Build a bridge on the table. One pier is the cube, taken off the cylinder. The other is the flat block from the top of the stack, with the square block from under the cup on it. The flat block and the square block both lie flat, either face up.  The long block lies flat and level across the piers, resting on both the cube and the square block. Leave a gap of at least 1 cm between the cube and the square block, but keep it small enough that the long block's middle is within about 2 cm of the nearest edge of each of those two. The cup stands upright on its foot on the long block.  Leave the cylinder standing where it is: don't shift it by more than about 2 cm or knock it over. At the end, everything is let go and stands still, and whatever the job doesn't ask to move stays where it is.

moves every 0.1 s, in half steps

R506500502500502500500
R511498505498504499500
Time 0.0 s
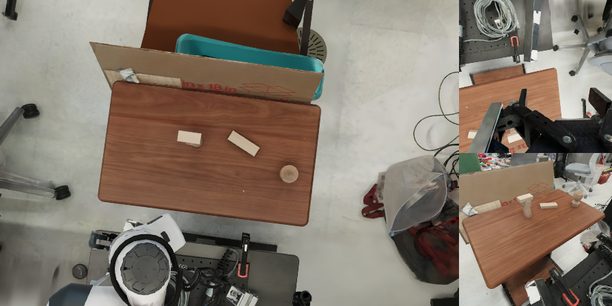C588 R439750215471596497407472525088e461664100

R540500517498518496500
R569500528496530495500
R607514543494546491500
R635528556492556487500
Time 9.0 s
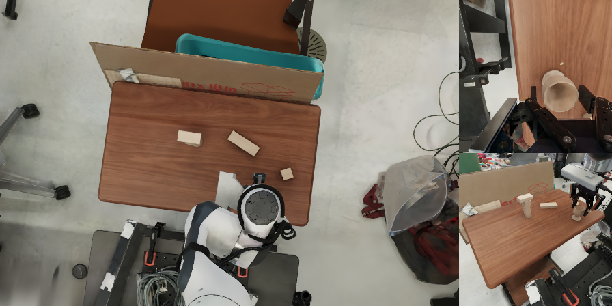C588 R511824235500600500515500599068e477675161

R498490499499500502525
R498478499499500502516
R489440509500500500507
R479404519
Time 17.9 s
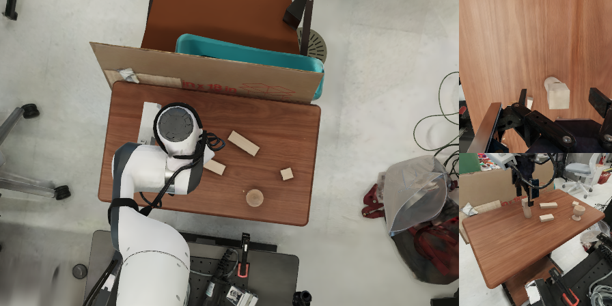C588 R465813275497600499515501599088e463684175

R514498508502498494500
R514498505500498493500
R513500502500498493500
R512502501500498493500
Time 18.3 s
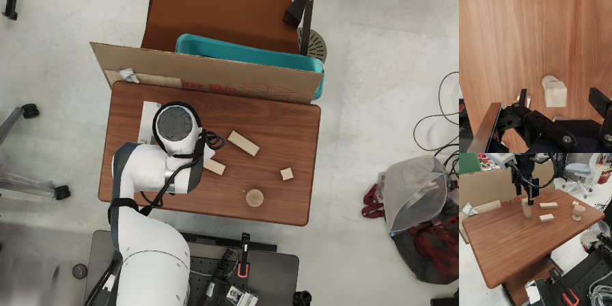C588 R466813276498600500514501599088e463684175

R509502501
R504502501
hold
hold
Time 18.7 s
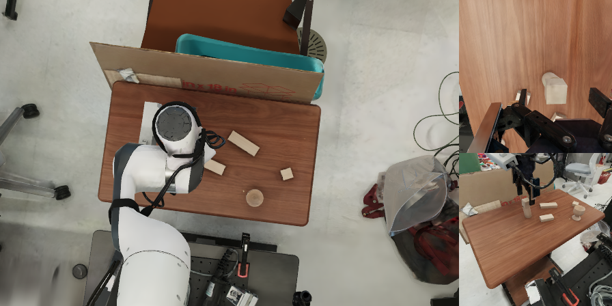C588 R467813276500600499513501599088e463684175

hold
hold
hold
hold
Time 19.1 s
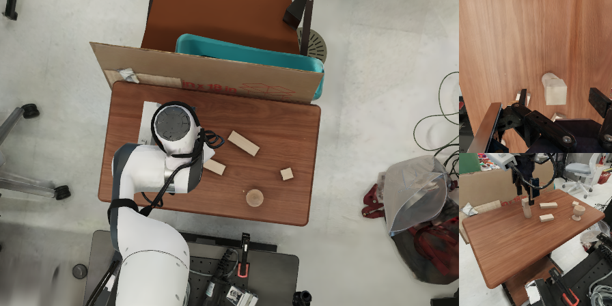C588 R467813276501600499514500599088e463684175

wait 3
R504502498
R509504494
R508502496
R506502495
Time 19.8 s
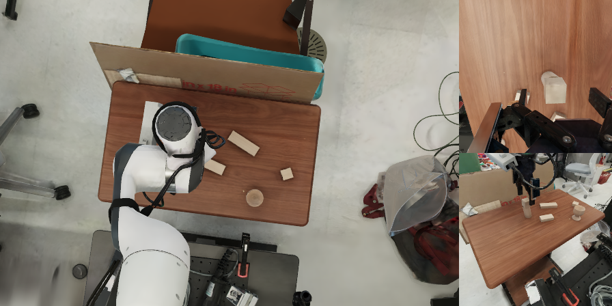C588 R468813276501600500514500599088e463684176

R504502495
R501500496
R501500496
R501500496
R501500496
R501500496
R501500496500498503460
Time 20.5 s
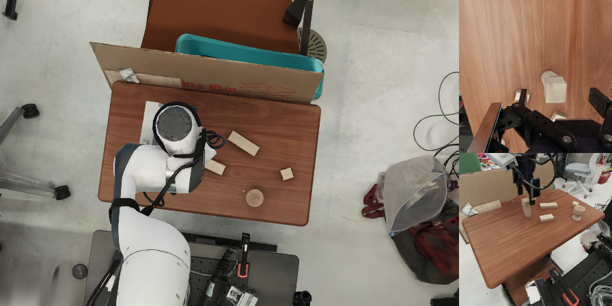C588 R468814276501600500514500599087e463684176

R501500496500498503460
R501500496500498503460
R498500496500500503460
R495498496500500503460
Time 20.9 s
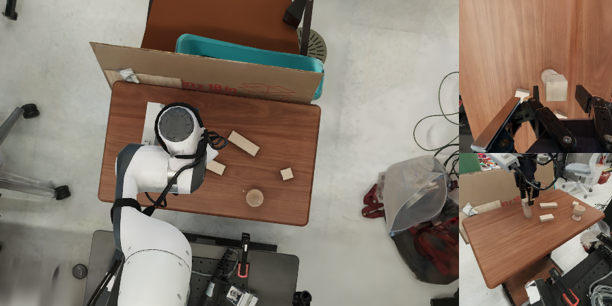C588 R469814276501600500514500599053e463684176

R492496497500500503460
R492496497500500503460
R494496498500500503462
R497486498499502502472
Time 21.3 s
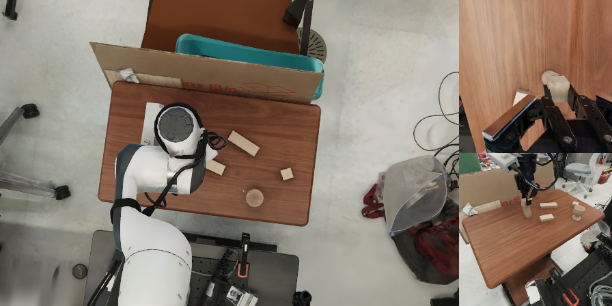C588 R468814276500600500513500599029e463684175

R500476497499502502472
R516458482500506500472
R532444466499510502490
R568452430497522500490
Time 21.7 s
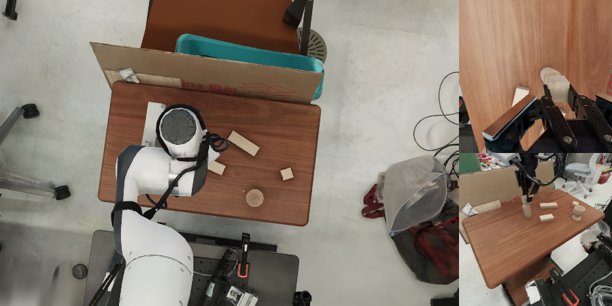C588 R471810275500600502515498599029e464682173

R599466401497532500490
R620502379496538499490
R626530371497542500490
R601568391500536500490
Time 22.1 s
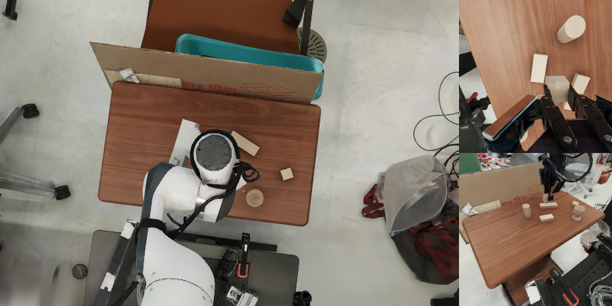C588 R489811260500600500531500595029e468677166

R576594412500532500490
R540594448500520500490
R516588477500512500490
R504564501500506500490
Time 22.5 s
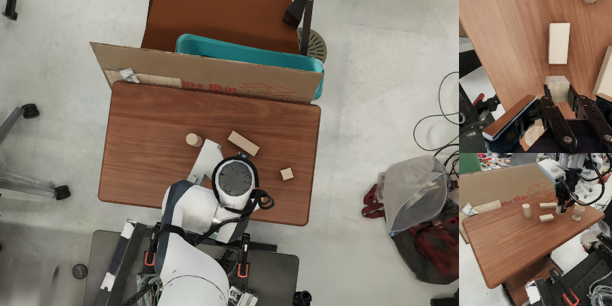C588 R496823249499600500541500591029e471678167

R502544511
R501526516
R502514518
R502508518
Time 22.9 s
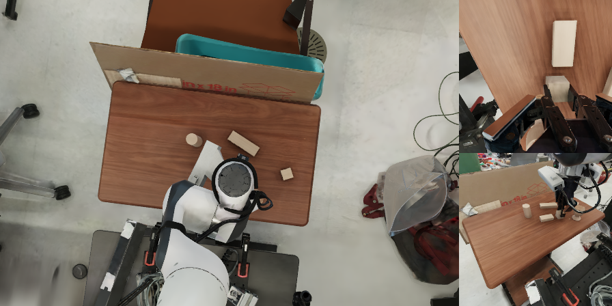C588 R496827249499600500542501591029e471680170

R502506518
R503506517
R503506517
R503506517
R503506517
R502506514
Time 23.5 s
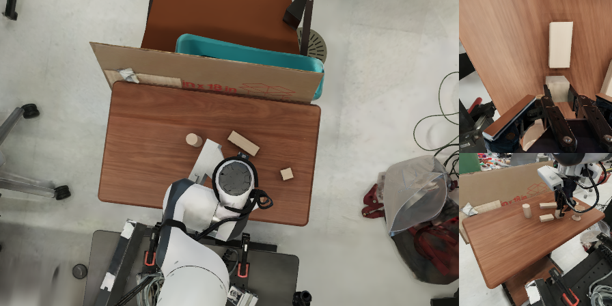C588 R496828250499600500542500591029e471681171

R501504508
R500502503
hold
hold
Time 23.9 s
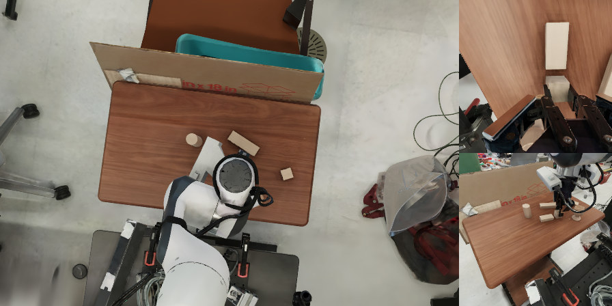C588 R497829251499600500542500591029e471682172

R498496496
R498496496
R500496497
R501496496
R501496496
R501496496
R501496496
R501496496
R500496497
R500496497
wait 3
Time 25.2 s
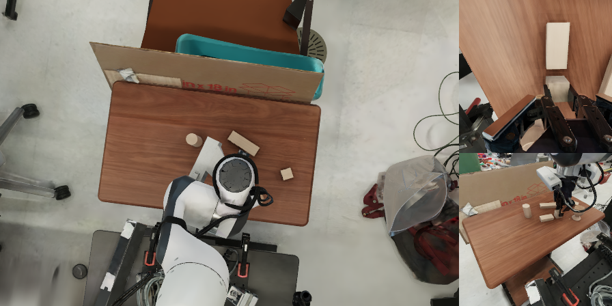C588 R497828251499600500542500591029e471681172

hold
hold
hold
hold
R500502497500500500540
